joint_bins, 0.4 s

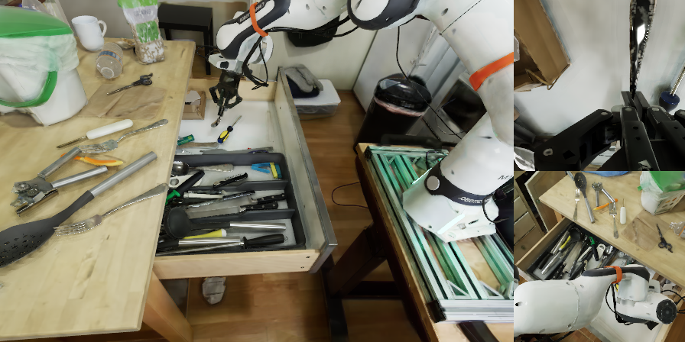R joints -49 63 9 -70 18 132 -135, 594 -450 -133, 25 26 -93, -95 25 -19, 4. Camera 499 358 457, -6 -66 -75, -100 0 7

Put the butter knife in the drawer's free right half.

128 138 129 136 127 130 126 0
